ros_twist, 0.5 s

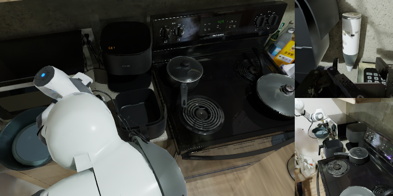R 634 104 163, 23 -20 -95, 3 98 -20, 69. Camera 139 -34 887, 56 -13 -82, -23 -97 0

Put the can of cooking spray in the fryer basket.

twist: {linear: {x: 0.032, y: -0.029, z: -0.131}, angular: {x: 0.00, y: 0.01, z: 0.04}}
gripper: {position: 0.069}
